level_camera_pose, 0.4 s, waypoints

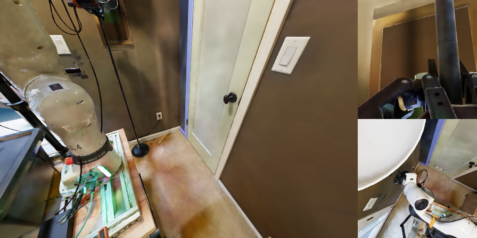R -509 -102 993, -4 64 76, -100 -1 -5, 17. Camera 1221, -1 59 80, 100 1 0
R373475498496564576400499495017

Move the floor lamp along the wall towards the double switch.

R368467494495562578400499494000
